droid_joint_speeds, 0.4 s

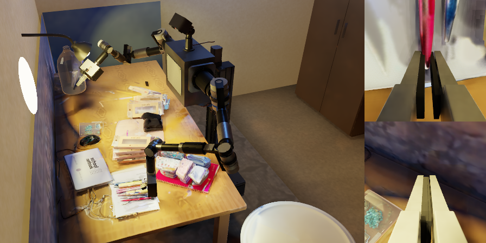R joints 150 -44 -120 -110 53 81 17, 672 -340 272, 79 23 -57, 35 -93 10, 0. L joints 8 23 13 -113 -78 72 -33, 478 512 17, 1 -1 -100, -26 -97 0, 3. Torso joints 492. Base. Head 9 52. Camera 802 1685 1300, -32 -76 -56, -92 38 0

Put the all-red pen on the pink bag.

[0.00, 0.00, 0.00, 0.00, 0.00, 0.00, 0.00, 1.00, -0.03, 0.00, -0.02, 0.00, -0.03, 0.04, 0.00, 1.00, 0.000, 0.000, 0.000, 0.000, 0.00, 0.00]
